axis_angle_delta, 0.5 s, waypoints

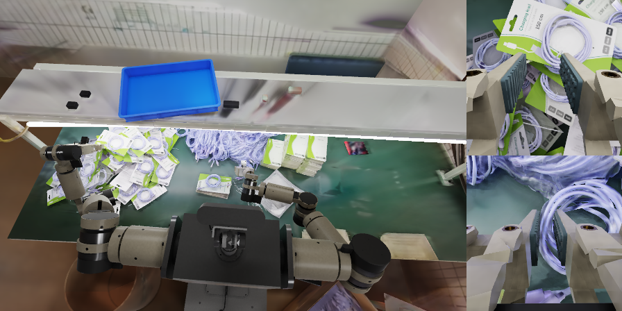R 501 -25 39, 53 16 -83, 9 -99 -13, 12. L 477 696 218, 60 0 -80, 0 -100 0, 29. Camera -107 -5 1242, 50 2 -87, 7 -100 2

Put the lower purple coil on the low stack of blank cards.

right position: -2.8 -0.2 3.5; rotation: -0.75 -0.66 -0.01 6.3; gripper: 0.0
left position: 0.0 0.0 0.0; gripper: 3.0
